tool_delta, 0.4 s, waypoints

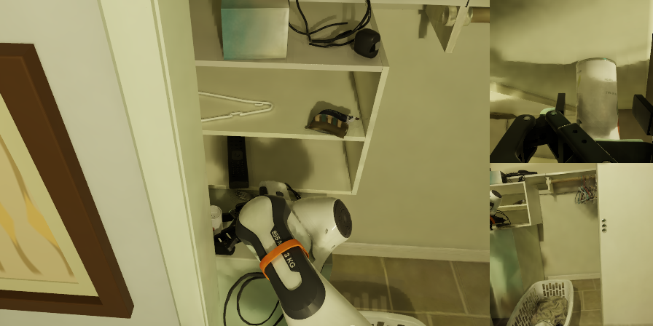R -82 790 614, -73 57 38, -46 0 -89, 70. Camera 1643, -1 69 73, 100 1 0

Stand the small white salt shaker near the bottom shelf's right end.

R497497506502500502496
